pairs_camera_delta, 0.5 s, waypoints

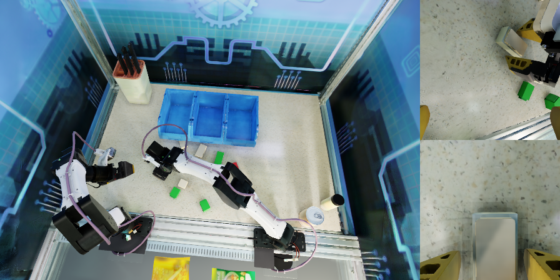R -212 131 1017, -36 27 89, 44 -80 41, 54. L -342 136 896, 54 13 83, 82 -31 -48, 96. Camera 980, 1 -46 -89

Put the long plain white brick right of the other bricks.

R: position x=-6 y=-2 z=+4 rotation rx=+0.3 ry=-0.8 rz=+1.6 grip=-1 | L: position x=+0 y=+0 z=+0 rotation rx=+0.1 ry=-0.1 rz=+0.0
